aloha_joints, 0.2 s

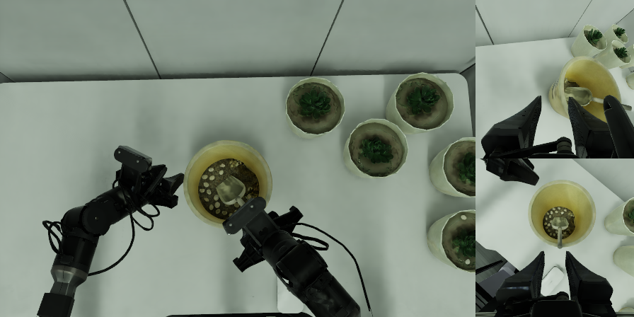R joints 37 98 -93 0 67 -1, 337 -67 245, 31 23 -92, 61 -80 0, 32. L joints -13 107 -85 -41 41 35, 457 97 181, 40 -56 -72, -48 -80 36, 41. Camera 327 -33 1146, 16 -1 -99, -8 -100 0
[-0.219, 1.865, -1.483, -0.724, 0.723, 0.604, 0.41, 0.652, 1.719, -1.631, -0.002, 1.175, -0.025, 0.32]

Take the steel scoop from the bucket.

[-0.235, 1.935, -1.573, -0.721, 0.754, 0.621, 0.40, 0.648, 1.684, -1.465, -0.030, 0.987, 0.000, 0.32]
